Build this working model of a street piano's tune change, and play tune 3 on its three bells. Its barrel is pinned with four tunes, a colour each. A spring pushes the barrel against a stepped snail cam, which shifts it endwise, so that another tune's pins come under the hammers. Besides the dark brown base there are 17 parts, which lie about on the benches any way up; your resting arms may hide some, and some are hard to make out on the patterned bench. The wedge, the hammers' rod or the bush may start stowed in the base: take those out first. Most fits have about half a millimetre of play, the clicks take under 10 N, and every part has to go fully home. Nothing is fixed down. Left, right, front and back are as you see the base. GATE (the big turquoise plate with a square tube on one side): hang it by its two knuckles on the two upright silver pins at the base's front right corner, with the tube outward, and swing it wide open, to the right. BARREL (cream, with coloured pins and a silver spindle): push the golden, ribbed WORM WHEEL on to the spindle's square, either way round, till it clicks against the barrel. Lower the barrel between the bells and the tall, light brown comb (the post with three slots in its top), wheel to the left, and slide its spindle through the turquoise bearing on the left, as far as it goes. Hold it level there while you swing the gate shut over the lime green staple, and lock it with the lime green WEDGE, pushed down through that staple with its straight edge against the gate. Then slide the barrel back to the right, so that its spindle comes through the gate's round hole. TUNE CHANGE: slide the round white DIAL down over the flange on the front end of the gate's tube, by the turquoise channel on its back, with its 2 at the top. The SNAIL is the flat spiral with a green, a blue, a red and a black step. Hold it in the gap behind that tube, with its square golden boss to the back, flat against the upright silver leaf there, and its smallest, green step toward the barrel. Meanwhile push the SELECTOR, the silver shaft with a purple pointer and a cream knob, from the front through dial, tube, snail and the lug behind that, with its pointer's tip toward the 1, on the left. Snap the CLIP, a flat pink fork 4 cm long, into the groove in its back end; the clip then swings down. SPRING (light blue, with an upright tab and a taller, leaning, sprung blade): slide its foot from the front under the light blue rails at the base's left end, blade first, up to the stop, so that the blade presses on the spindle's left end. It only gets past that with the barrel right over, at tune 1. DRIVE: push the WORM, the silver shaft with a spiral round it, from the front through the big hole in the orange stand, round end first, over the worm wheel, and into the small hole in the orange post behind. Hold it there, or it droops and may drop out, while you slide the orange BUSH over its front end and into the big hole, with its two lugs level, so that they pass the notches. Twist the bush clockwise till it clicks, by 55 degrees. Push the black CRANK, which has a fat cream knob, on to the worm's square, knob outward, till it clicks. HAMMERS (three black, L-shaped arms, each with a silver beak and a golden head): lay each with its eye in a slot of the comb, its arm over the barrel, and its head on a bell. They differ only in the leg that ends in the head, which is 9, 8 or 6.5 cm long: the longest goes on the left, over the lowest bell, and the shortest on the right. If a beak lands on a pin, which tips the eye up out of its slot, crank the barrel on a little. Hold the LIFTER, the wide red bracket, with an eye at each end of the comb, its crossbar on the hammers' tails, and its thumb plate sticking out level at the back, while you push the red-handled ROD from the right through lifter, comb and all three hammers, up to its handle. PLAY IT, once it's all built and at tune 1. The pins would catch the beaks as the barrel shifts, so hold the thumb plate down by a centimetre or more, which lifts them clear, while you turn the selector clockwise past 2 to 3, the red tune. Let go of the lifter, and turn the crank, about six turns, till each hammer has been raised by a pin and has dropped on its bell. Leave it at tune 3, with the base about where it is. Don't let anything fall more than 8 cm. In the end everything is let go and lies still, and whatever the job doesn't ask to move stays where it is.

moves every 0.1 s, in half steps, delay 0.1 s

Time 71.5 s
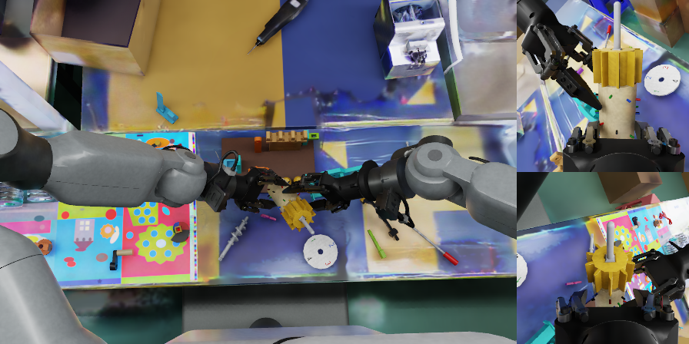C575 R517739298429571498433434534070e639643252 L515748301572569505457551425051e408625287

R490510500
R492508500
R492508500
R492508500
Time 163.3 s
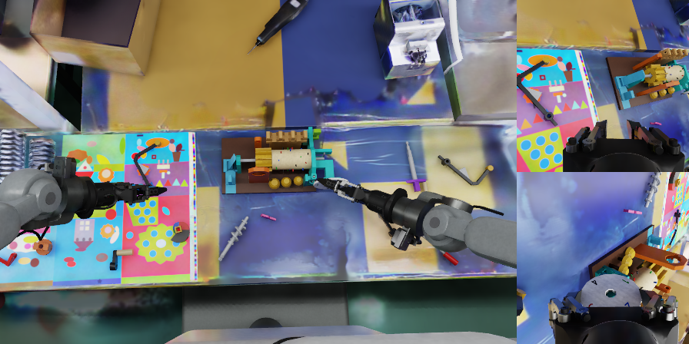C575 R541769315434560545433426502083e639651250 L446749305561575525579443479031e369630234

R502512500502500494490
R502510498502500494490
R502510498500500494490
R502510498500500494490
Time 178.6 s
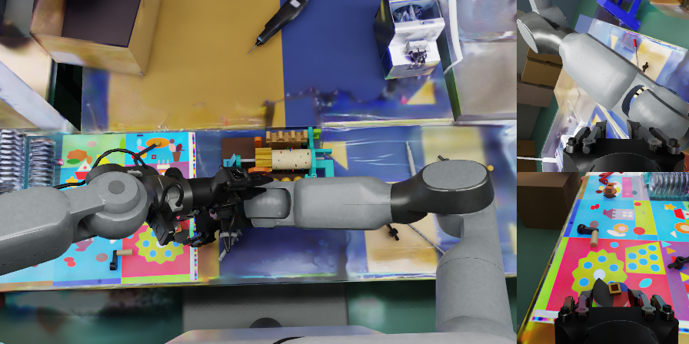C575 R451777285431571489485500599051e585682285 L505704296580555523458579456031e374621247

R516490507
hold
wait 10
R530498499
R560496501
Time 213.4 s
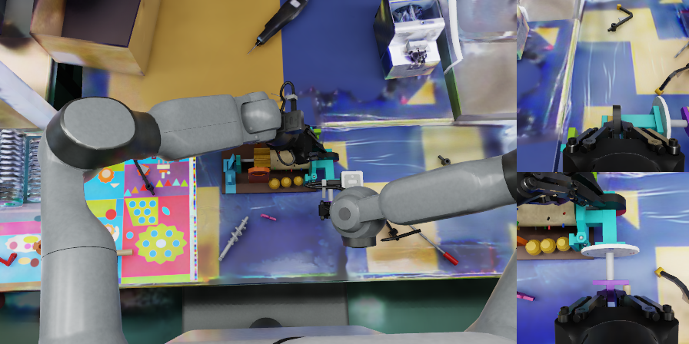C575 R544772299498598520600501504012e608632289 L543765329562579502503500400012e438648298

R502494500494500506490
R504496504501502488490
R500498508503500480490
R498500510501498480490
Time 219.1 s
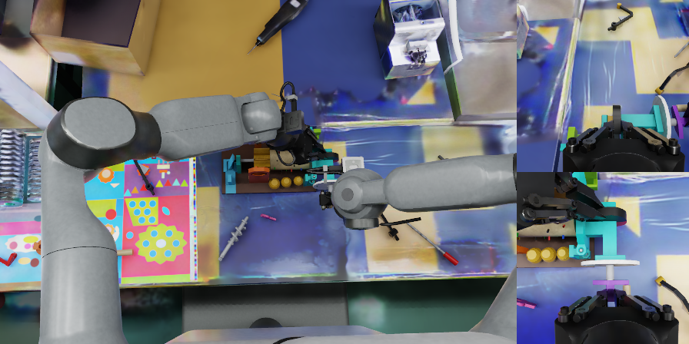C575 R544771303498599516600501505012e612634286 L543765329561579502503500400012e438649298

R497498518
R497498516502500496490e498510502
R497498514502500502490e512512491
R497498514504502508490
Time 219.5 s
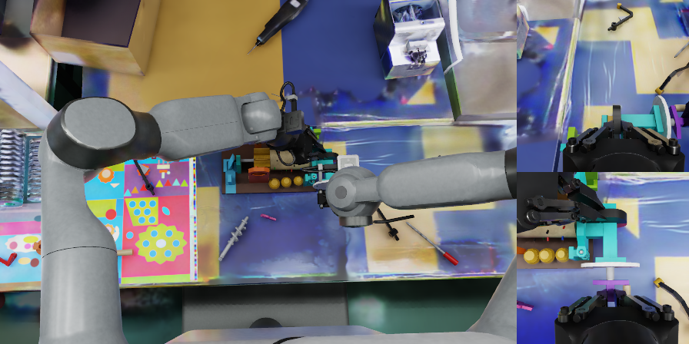C575 R544771304501599516600498505012e610634287 L543765329561579502503500400012e438649298

R497498512504502508490
R500498508
R500498508
R498498508
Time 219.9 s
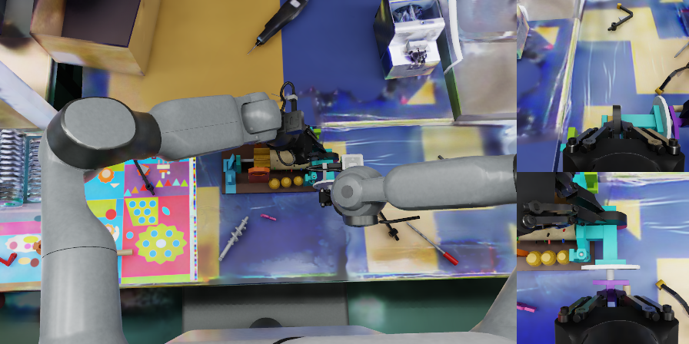C575 R544771304498599517600502505012e613635285 L543765329561579502503500400012e438649298

R498498508
R500498508
R500498506
R498498506
R498498506
R500498506
R500498506
R498498506
R498498506
R498498502500500506490 L500498500
R498498496497500512490 L500496500
R500498502498500504490 L502498500
R500498508500500494490 L502500500
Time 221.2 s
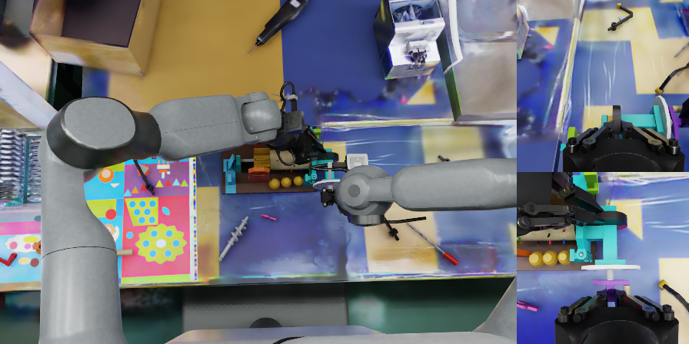C575 R544771305494599516600506505012e615635284 L543765329561579502503500400012e438648298

R498498508500500492490
R498498510502500492490 L502502500
R497498514502500492490 L500504500
R497498516502500492490 L498504500
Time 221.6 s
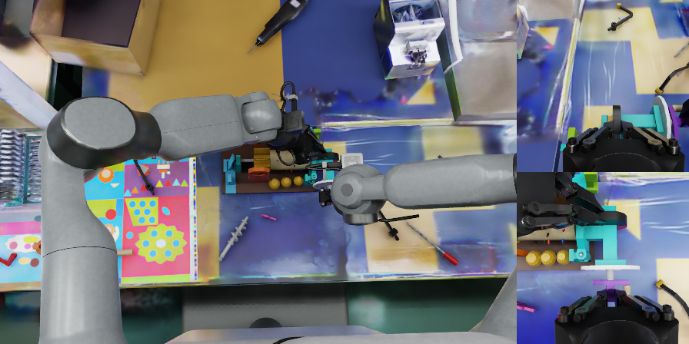C575 R544771305499599516600501505012e612635286 L543765329561579502503500400012e438648298

R497498516502500502490 L498502500
R497498516502500510490e525506481 L496500500
R500496508502502508490 L498500500
L500500500
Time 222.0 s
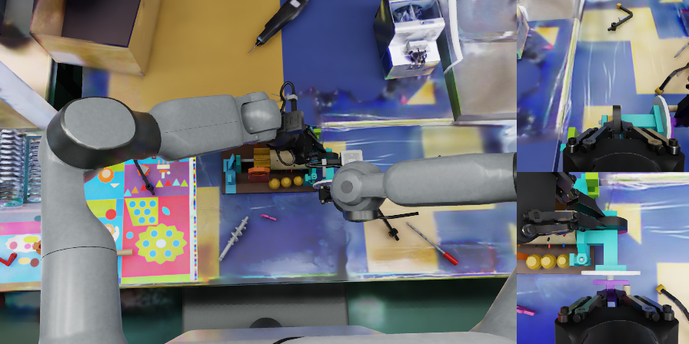C575 R544771306497599516600502505012e613635286 L543765329561579502503500400012e438648298

hold
hold
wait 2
L500502500498500500514
L500502500498500500507
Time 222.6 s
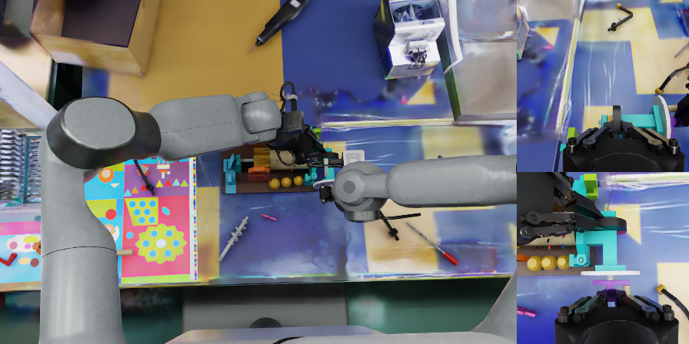C575 R544771307497599517600503505012e614636285 L543765329561579501503499400013e438648298

hold
L492504504
L492504504
L494504502
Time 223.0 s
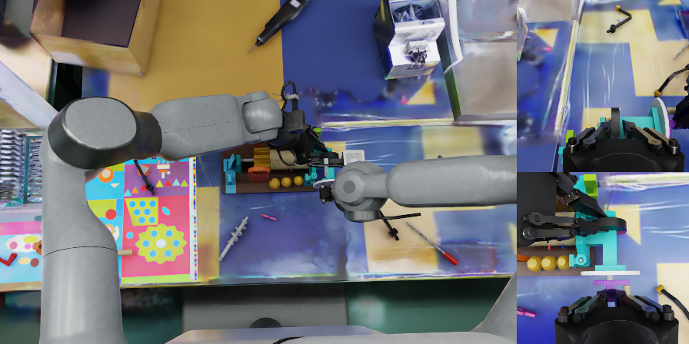C575 R544771307497599517600503504012e614636285 L543764329562579501503499400019e438649298

R498500504 L496502500
R498500508
R499502512502500500490
R499502516
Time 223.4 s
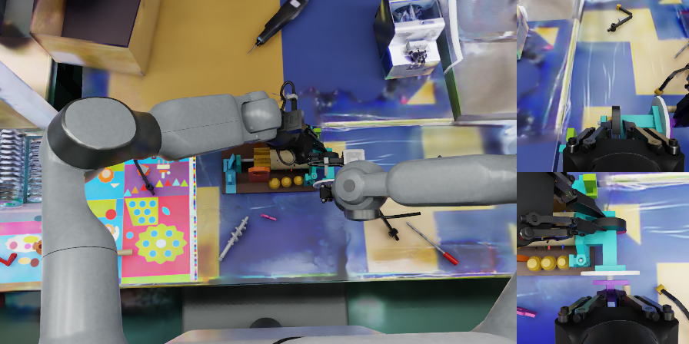C575 R544771307497599516600503504012e614636285 L543765329562579501503499400019e438649298

R497500516504498500490
R495500516
R495500514
R496500510
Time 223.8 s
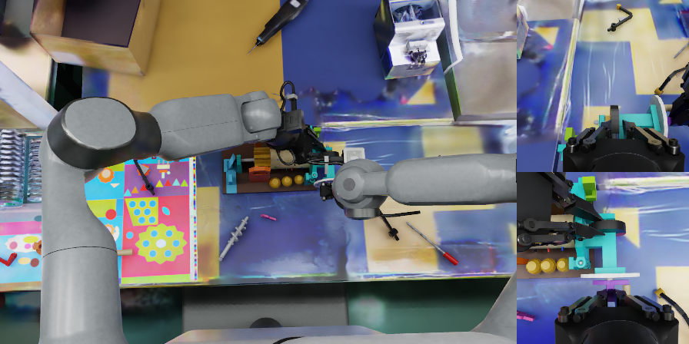C575 R545771309497598517600502504012e614636285 L543765329562579501503499400019e438649298

R496500506
R496500506
R496500504
hold
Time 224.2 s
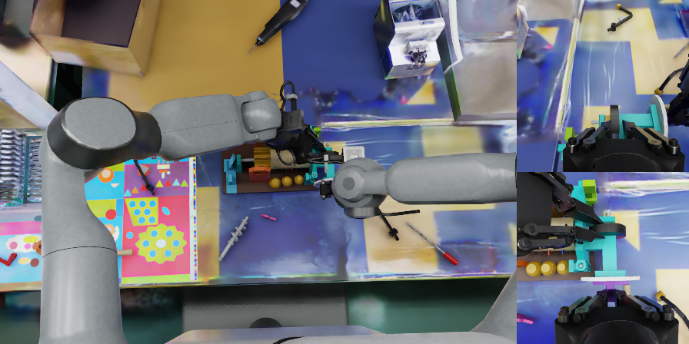C575 R545771309497598518600502505012e613636285 L543765329561579501503499400019e437648298

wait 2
R498500498 L490486500
R500500496 L480472499
R500500496500500500514 L460466488498494502511
R500500496500500500512 L449466474496490504511
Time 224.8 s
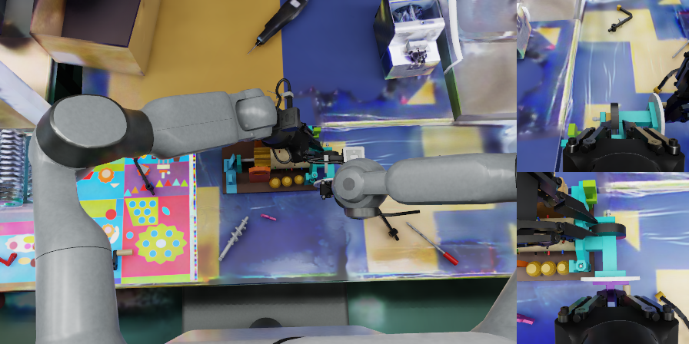C575 R545771310497598519600502505012e613636285 L539761329561579501504499400020e434646297

R500500496498500500509 L461472472496492502508
R509496484 L466486462494488502500
R511484482 L456500452490482504500
R511478480 L453502444490480506500
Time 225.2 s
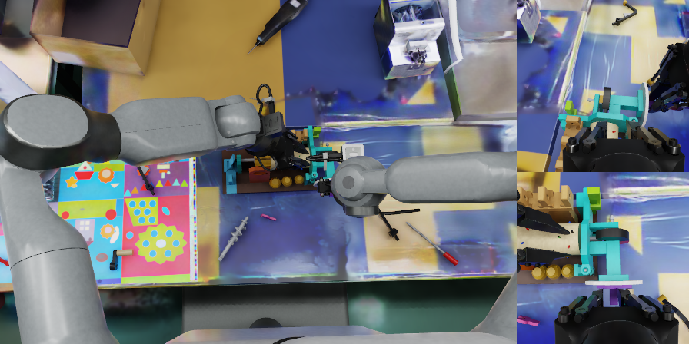C575 R543768311496598520600503505022e614635285 L529758323559581504514495401029e424641295

R513490481 L474500463494488504500
R509490476502496498500 L474498459492490502500e476484491
R505484472506490498500 L458500458492482504500e467480484
R504482464504488500500 L446502447490480506500
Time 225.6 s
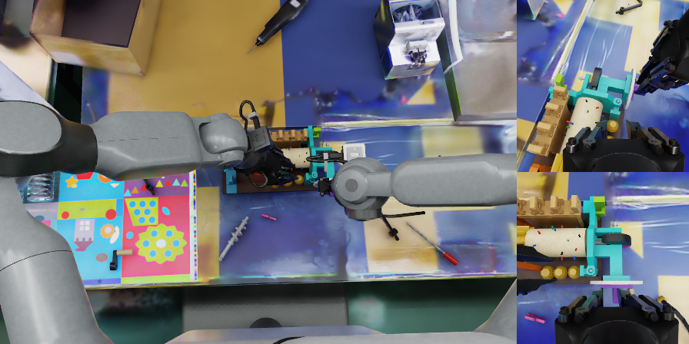C575 R542763310494597523600504508022e615632283 L521758315555583506526490404029e416639291

R511492470500494498500 L470500461494488504500
R507506472504492498500 L472500463494488502500
R501512474508486500500 L460500456492482504500
R498518462506482500500 L448502446490478506500e465484478
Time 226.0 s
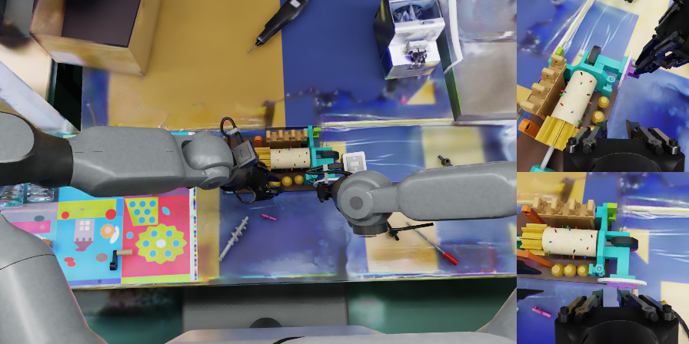C575 R539759309490595530598505517022e617631282 L513758307552585508538486409029e408638288

R507518468502490498500 L474500461492488504500e486482491
R506518466502490498500 L470500465494490504500
R499516470506484500500 L456502460492482504500
R498520462506480500500 L449506444488478505500
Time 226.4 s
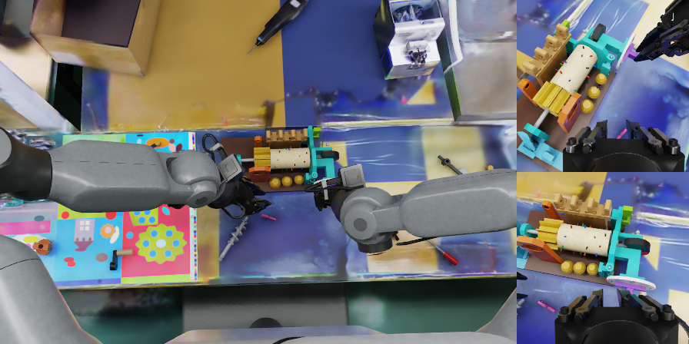C575 R536760308485592536596505528022e617631282 L505759299548587510550482415029e403636284

R507520468502490498500 L472502463494488504500
R510520466500490498500 L472504461494488502500e483492485
R503516470504484500500 L458508456492482504500e473494477
R502518466504482500500 L446508447490480506500
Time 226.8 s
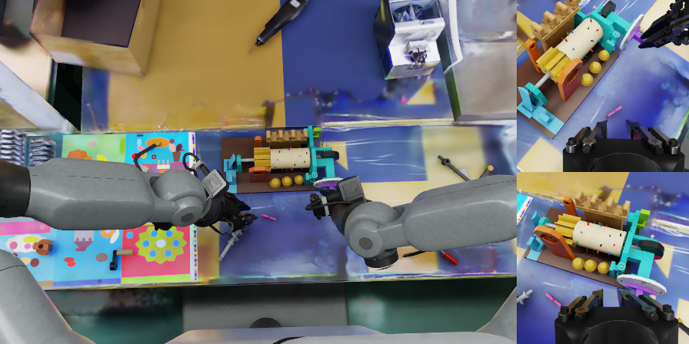C575 R533760306478589540592505539022e617632282 L496760291544589510561479423029e396636279

R509518470500490498500 L470504465494486504500
R509518470500488498500 L472510465492486504500
R501516472504482500500 L462518458492482504500
R503520470504482500500 L452526448490480506500
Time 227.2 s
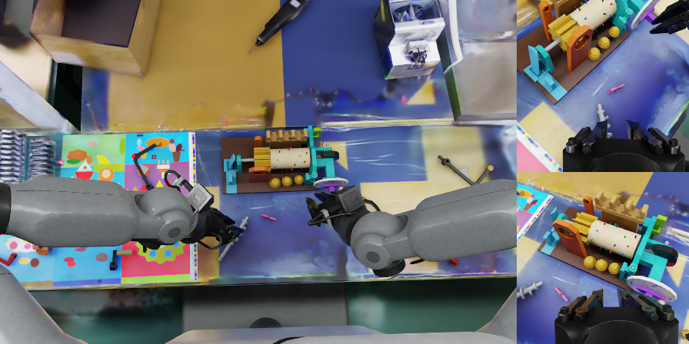C575 R530760304471586542586504551022e618633281 L488762284540591510570477433029e390636273

R511520474500490498500 L472518461492488504500
R511520474500490498500 L473520467494488502500
R503518474502482500500 L462528462492482504500
R503522472502480498500 L452536448490480506500e487506483
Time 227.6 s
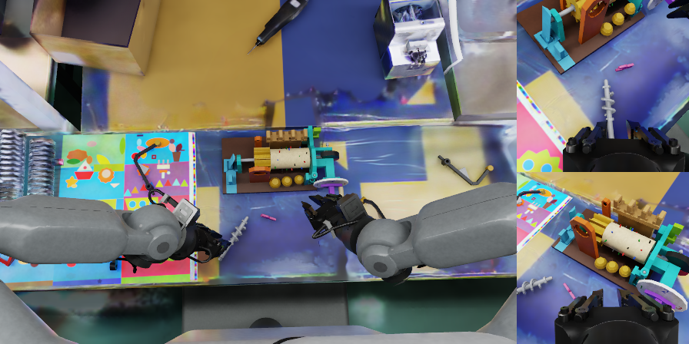C575 R527761301463583542579504561022e618633281 L480766276536593510578476442029e386638268

R513520481500488496500 L471522467494488504500e498498498
R505520478502482498500 L489508483
R495520474506472502500
R495528472504468502500
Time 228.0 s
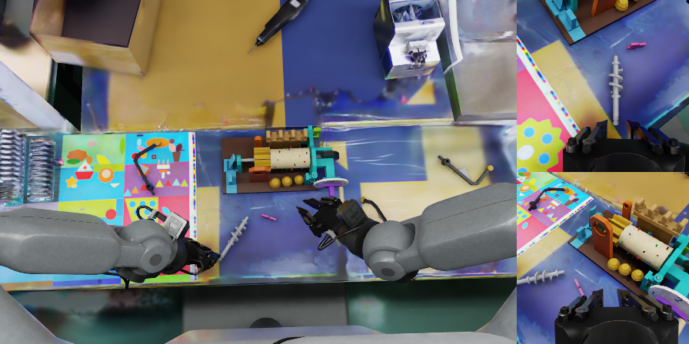C575 R523761299455580539568503573022e617633282 L475770271533594508582475449029e385639267

R497534472504466500500
R499538478504468498500 Le509490512
R501542478500472498500 Le509488514
R503540478500478498500
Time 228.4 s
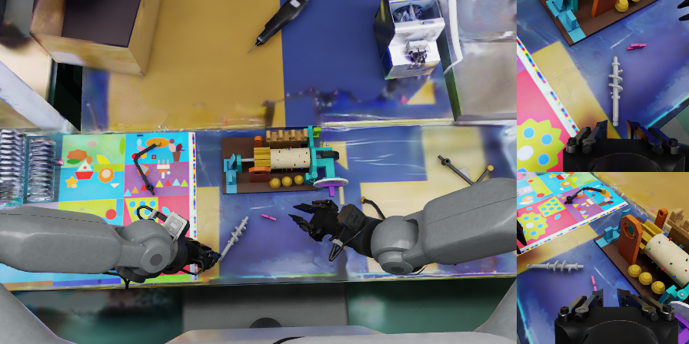C575 R519765296443576530547501588022e615633284 L476770271533594509583476449029e386638268

R507536482500486496500
R509534480498488496500
R509530482498490498500
R513528485498492498500
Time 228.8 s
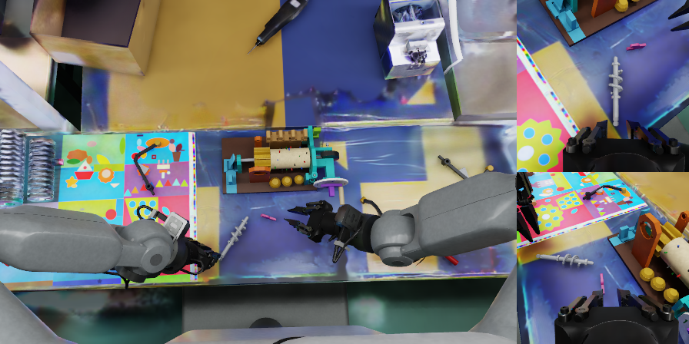C575 R516769294439575524536499593022e612634286 L476770271533594509583476449029e386638268

R513526483498494496500
R513524485498494496500 Le508490510
R511524484498494498500 Le510490510
R513524487498496498500
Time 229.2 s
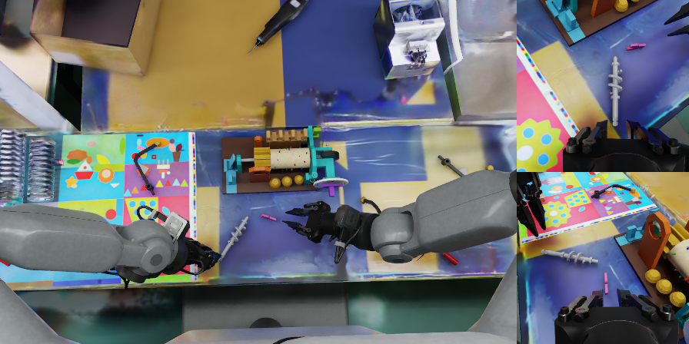C575 R515770293436574521530499595022e610635287 L476770271533594509583475449029e387637269

R515522485496498496500
R515518487
R517516489
R516516491
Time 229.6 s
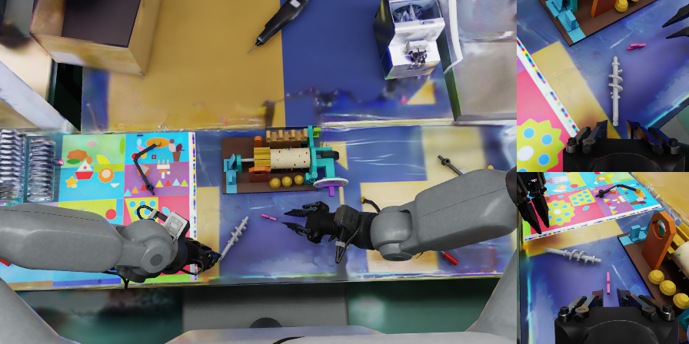C575 R515771293436574519528499596022e609636288 L476770271533594509583476449029e387637270

R516516491
R517514489
R512510493
R506506496
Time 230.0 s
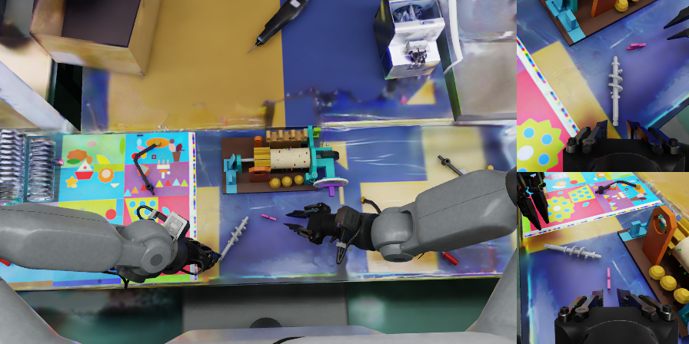C575 R516773292437575519528499596022e609636288 L476770271533594509583475449029e387636270

R504504496
R502502498
hold
hold
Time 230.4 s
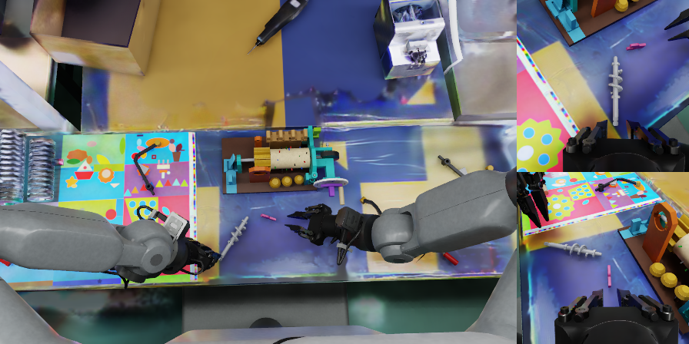C575 R517773292437575519529500596022e609637288 L476770271533594509583475449029e387636270

hold
R488518503
R478530507
R472530509
R474524507
R478520505
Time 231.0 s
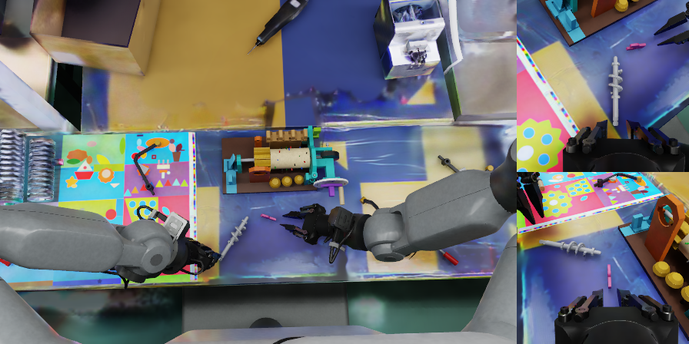C575 R514779293438576519529500596022e606641290 L476770271533594509583475449029e387636270

R482516505
R486512505
R488508505
R488506503
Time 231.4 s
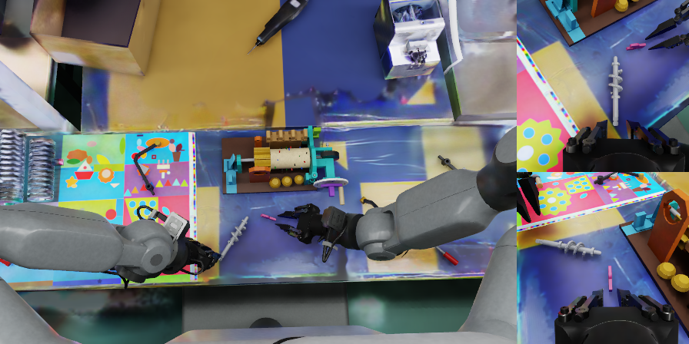C575 R511782293438576519529500596022e603645291 L476770271533594509583475449029e387636270

R488506505
R490506506
R490506504
R490506504
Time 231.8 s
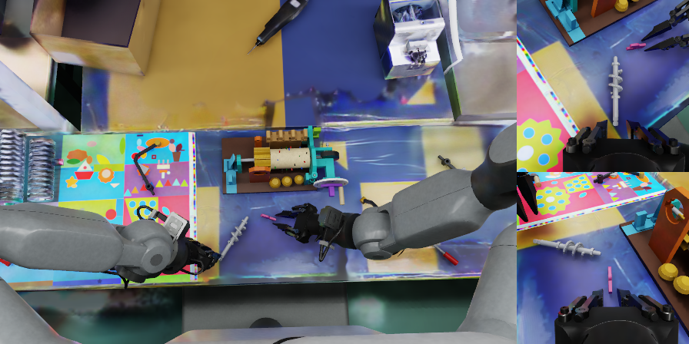C575 R510783294438576519529500596022e601646292 L476770271533594509583475449029e387636270

R492502504502498500477
R494500504502498500477
R496500502500500500487
hold
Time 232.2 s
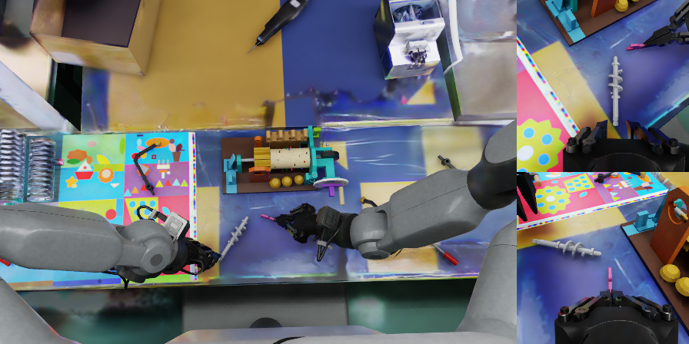C575 R509784294438576519528499596004e601647292 L476770271533594509583475449029e387636270

hold
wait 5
R500470500
R500440500
R511414515500498496496
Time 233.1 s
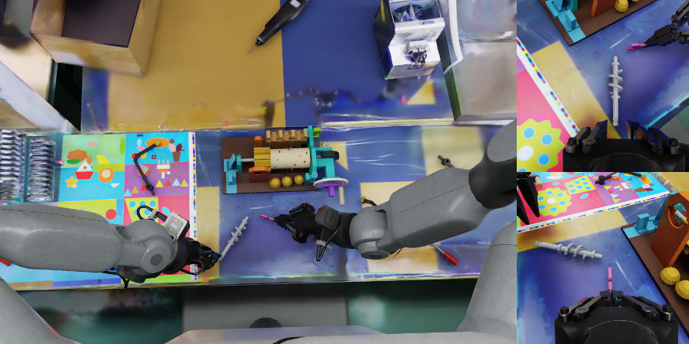C575 R508781294438576518528500596004e601643292 L476770271533594509583475449029e387636270

R523406527500496492496
R534398548501494488496
R544400554501494484496
R545420564503494482496
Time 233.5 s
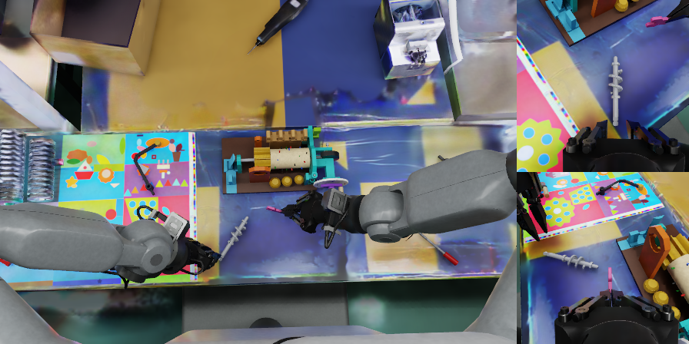C575 R514764297443581514524500597004e605625290 L476770271533594509583475449029e387636270

R545446560501492482496
R545458560501492480496
R549474564501492480496
R549488564501490480496e478466499
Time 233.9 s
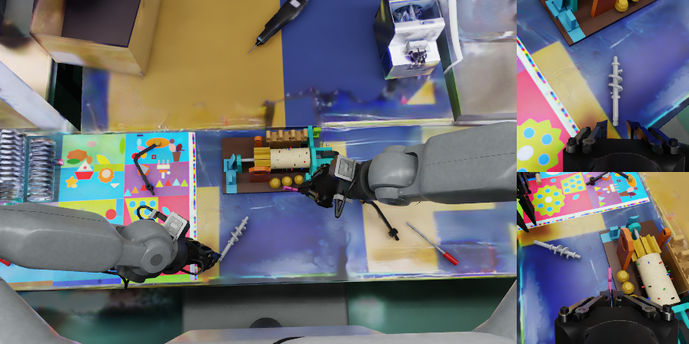C575 R523754308455589509518499598004e605609286 L476770271533594509583475449029e387636270

R555498565499490476496
R530496543501494486496
R528494545503494486496
R544498544497490482496
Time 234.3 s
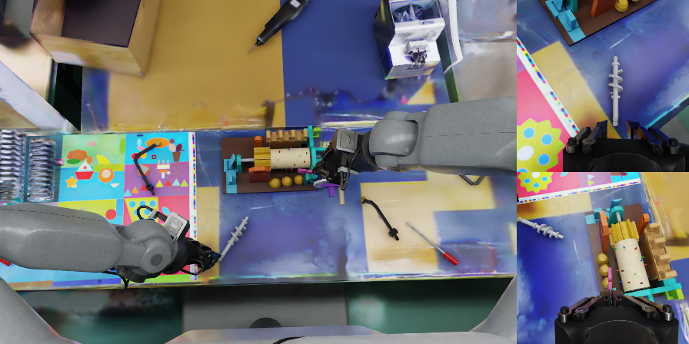C575 R532753317466594506512498599004e600603287 L476770271533594509583475449029e387636270

R553496562499488478496
R536498546501494484496
R532502542501494486496
R544508546497492482496
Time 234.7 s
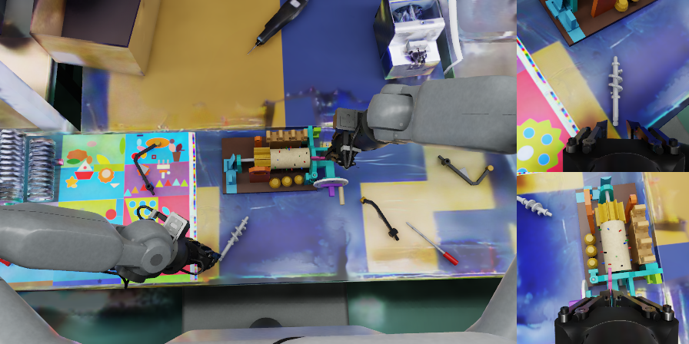C575 R540753326478597502506499600004e593601289 L476770271533594509583475449029e387636270

R555510559499490478496
R534506538501492486496
R529514529499494486496
R533522530499494486496
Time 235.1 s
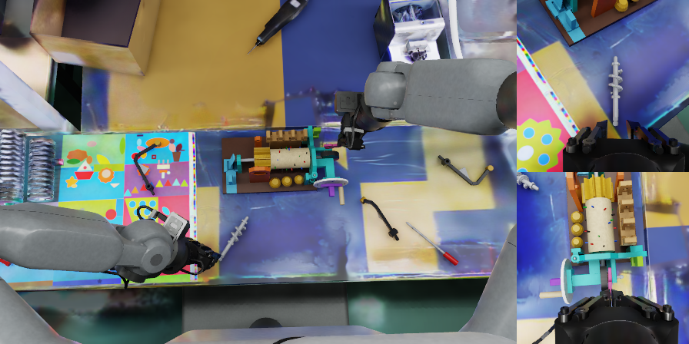C575 R548755334489599499500501600004e587602292 L476770271533594509583475449029e387636270

R531522533501494486496e481526517
R527520523499496488496
R517516521498496492496
R511508513
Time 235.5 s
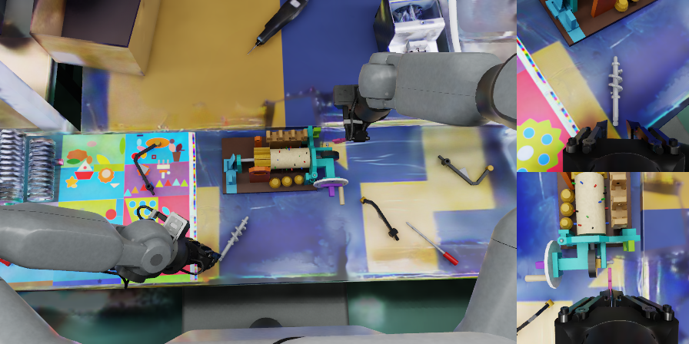C575 R554759340498600498497502600004e583606295 L476770271533594509583475449029e387636270

R508512504
R506516498e512518503
R506516498e514520503
R502512498
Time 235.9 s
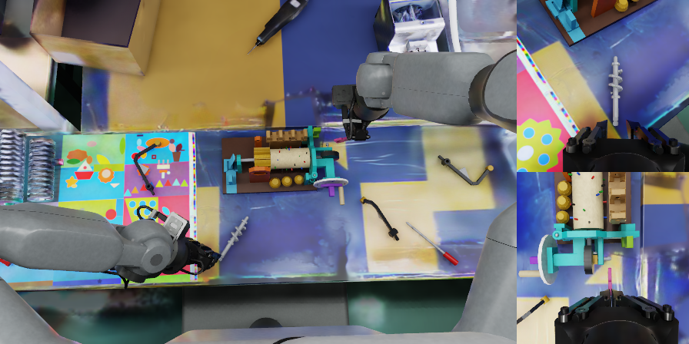C575 R555761340500600498495502600004e582608296 L476770271533594509583475449029e387636270

R504512500
R504512500500500498496
R504510500
R502510502e510514500
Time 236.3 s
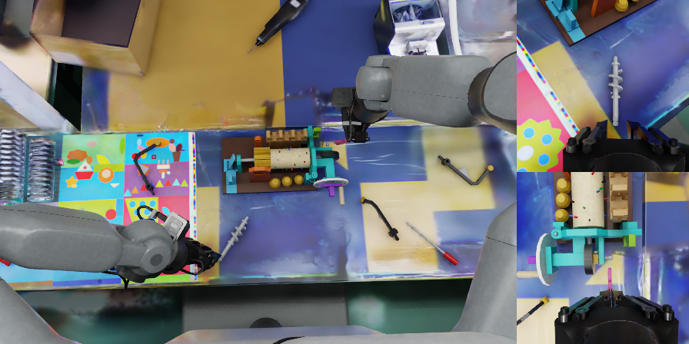C575 R555763340500600498496502600004e583611297 L476770271533594509583475449029e387636270

R502506502e512510501
hold
hold
hold
